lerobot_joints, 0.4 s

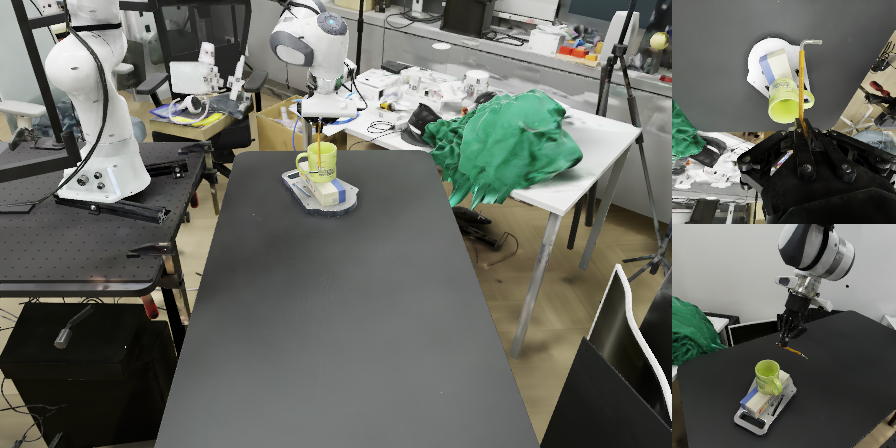R joints -3 16 11 -128 32 136 -111, 512 142 255, -9 40 -91, -100 -7 7, 7. Camera 517 -1199 876, 3 82 -58, 100 -3 0
{"j1.pos": -3.4, "j2.pos": 15.6, "j3.pos": 11.0, "j4.pos": -128.2, "j5.pos": 32.3, "j6.pos": 136.4, "j7.pos": -110.7, "grip.pos": 8}

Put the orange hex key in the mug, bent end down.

{"j1.pos": -6.8, "j2.pos": 19.4, "j3.pos": 15.3, "j4.pos": -120.4, "j5.pos": 38.2, "j6.pos": 122.2, "j7.pos": -126.2, "grip.pos": 0}
